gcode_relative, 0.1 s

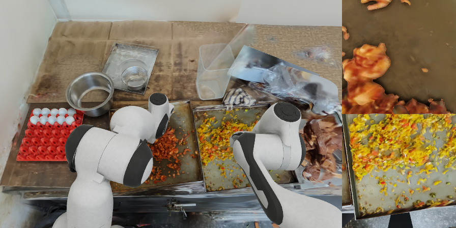R 330 -267 319, 1 1 -100, 0 -100 -1, 78. L 508 102 70, -1 1 -100, 90 -45 -2, 14. Camera 2 20 1164, 48 3 -88, 4 -100 -1

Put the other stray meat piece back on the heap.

T1 G91 G1 X0.0 Y0.0 Z0.0 A0.0 B0.0 C0.0 S78.0
T2 G91 G1 X-14.3 Y1.6 Z0.0 A-0.1 B0.0 C-7.0 S12.6
